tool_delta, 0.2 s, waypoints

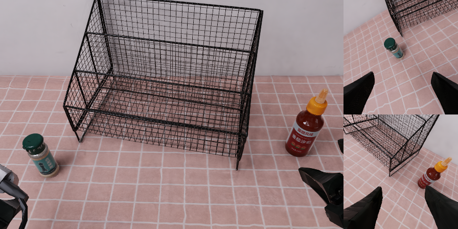R 204 324 218, -31 59 75, 84 -20 50, 65. L -256 350 199, 7 72 70, 86 31 -41, 89. Camera 510, -1 73 69, 100 2 0

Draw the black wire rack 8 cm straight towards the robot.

R522483523510492490490 L513494511494492510492
